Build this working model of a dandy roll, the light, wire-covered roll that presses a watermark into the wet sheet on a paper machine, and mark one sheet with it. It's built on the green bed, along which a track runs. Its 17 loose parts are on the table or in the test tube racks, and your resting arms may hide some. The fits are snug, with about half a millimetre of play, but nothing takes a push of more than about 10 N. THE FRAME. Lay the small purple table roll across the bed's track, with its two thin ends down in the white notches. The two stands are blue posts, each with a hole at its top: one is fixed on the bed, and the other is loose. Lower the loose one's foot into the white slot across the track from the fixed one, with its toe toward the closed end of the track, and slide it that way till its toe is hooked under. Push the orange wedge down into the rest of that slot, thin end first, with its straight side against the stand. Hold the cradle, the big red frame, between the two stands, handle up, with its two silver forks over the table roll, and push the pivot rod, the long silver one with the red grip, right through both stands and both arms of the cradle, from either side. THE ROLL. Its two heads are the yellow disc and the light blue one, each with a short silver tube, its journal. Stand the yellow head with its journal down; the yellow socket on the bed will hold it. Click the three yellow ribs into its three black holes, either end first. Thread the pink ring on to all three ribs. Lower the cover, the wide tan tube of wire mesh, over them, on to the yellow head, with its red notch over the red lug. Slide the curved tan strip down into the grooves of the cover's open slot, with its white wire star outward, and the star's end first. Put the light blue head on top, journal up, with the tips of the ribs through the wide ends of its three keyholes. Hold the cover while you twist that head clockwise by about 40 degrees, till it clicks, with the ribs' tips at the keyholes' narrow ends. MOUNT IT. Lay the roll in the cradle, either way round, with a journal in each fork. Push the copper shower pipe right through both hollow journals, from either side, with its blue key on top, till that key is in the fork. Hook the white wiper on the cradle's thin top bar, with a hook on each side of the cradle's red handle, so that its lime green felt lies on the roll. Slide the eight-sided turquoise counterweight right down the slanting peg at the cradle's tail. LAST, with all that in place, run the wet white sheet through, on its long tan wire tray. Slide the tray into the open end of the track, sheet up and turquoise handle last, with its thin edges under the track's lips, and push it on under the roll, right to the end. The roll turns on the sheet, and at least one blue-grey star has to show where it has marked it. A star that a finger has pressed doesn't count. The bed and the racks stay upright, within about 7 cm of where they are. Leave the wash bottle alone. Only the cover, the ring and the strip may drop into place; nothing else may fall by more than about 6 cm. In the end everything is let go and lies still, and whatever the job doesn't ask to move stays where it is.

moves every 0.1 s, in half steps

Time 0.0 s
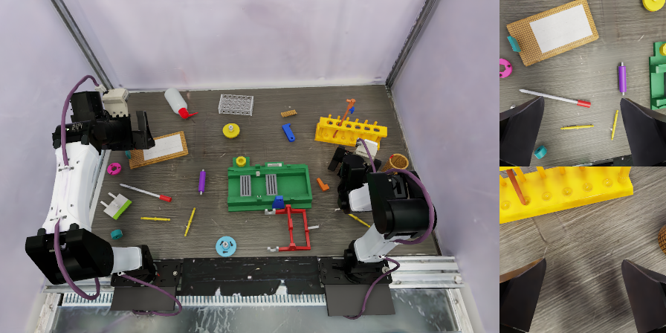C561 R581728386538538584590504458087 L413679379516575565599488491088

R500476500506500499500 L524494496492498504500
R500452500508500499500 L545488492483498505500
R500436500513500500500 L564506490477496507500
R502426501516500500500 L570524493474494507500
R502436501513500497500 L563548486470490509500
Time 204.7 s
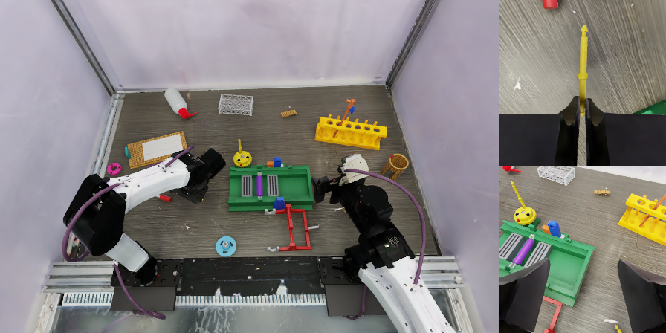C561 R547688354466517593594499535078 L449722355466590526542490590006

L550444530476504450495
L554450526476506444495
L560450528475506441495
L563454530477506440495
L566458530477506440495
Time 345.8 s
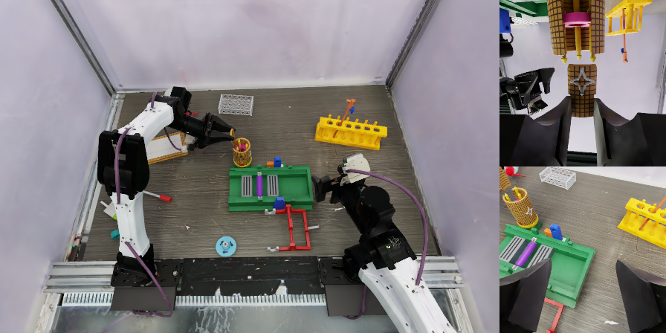C561 R546686354466515593594499535075 L480695393585553491514495599025

R497518503494500498500
R497518503
R500516503
R500514503
R502510501
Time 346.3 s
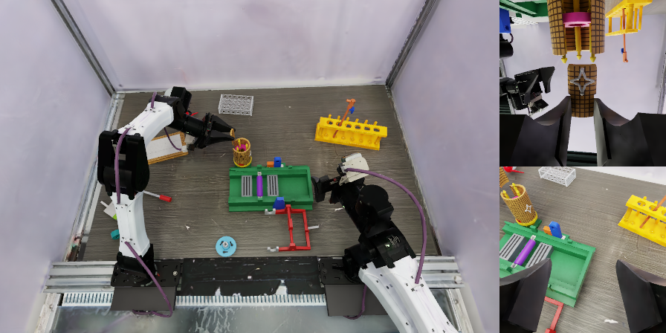C561 R546687354466517592594499535075 L480695393585553491514495599025

R502508501
R500508500
R500506500
hold
hold
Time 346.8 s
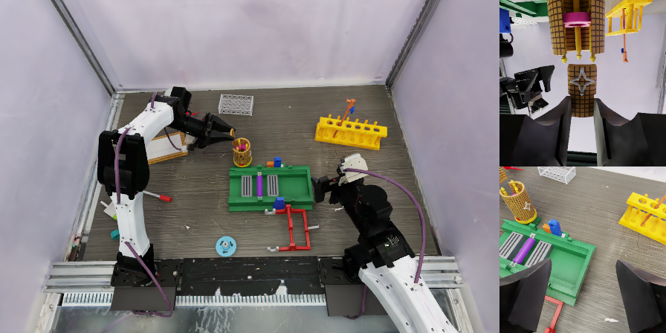C561 R546688354466518592594499535075 L480695393585553491514495599025

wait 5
L500502500498502499490
L501504498497506497490
L501508498494508498490
L503512500493512497490
L503514503494510495490
L503516500494508495490
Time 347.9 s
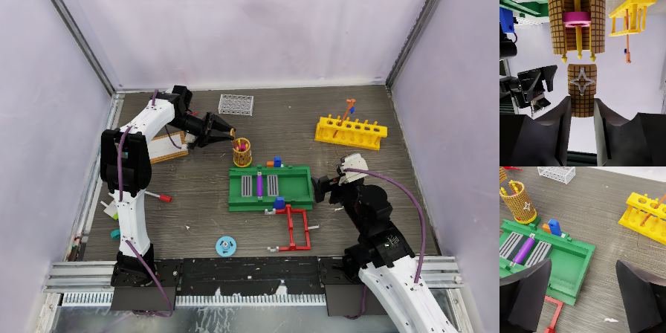C561 R546688354466518592594499535075 L480696393584553488517496598025

L503512497494506495490
L504506498495504493490
L504504501495504493490
L505504504497502495490
L505504504497502495490
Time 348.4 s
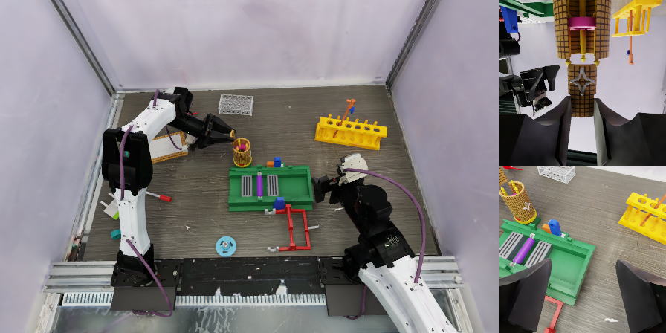C561 R546688354466518592594499535075 L481697393584552485518498598025

L503502503
hold
hold
hold
hold
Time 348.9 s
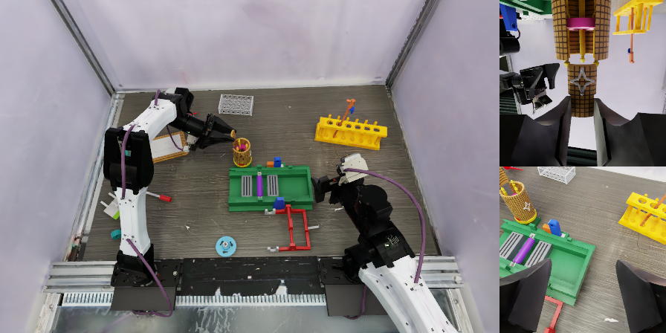C561 R546688354466518592594499535075 L481697393585550484519498598025

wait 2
L497502503500516500490
L498502506500532500490
L496504505500530500490
L493512484493522502490
L488506464487512503490
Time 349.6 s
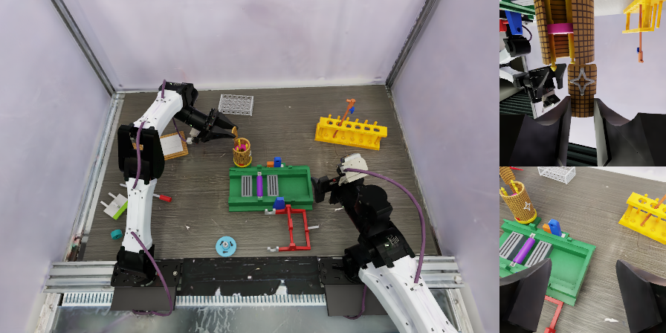C561 R546688354466518592594499535075 L482697396583550475531496595025

L490496474492506504490
L493498487
L495500493
L495500496
hold
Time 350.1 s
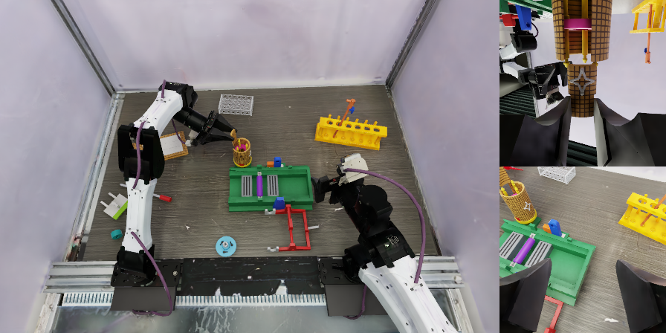C561 R546688354466518592594499535075 L481697394582549472533499594025

hold
hold
hold
hold
hold
hold
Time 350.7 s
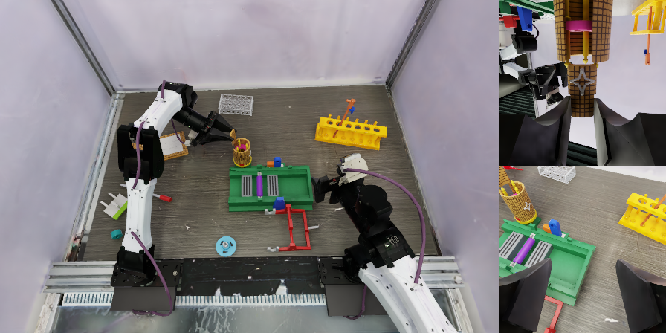C561 R546688354466518592594499535075 L481697394582550472533499594025

hold
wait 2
L500498503
L499498504
hold
hold
